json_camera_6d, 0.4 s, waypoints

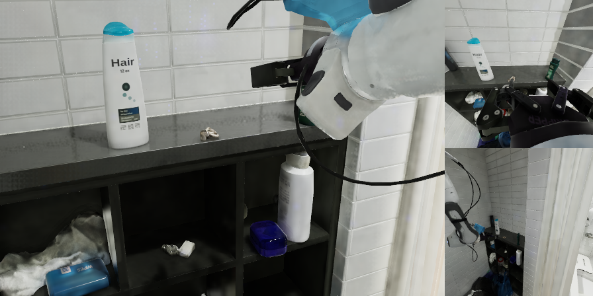R 94 -107 598, -32 -8 94, 94 -12 31, 88. Camera 545, -1 -93 -36
{"arm": {"position": [0.094, -0.107, 0.598], "rotation": [-0.092, -0.990, -0.112, 0.943, -0.122, 0.309], "gripper": 0.088}}

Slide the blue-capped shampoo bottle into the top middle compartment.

{"arm": {"position": [-0.060, -0.109, 0.613], "rotation": [-0.120, -0.989, -0.087, 0.923, -0.143, 0.358], "gripper": 0.088}}
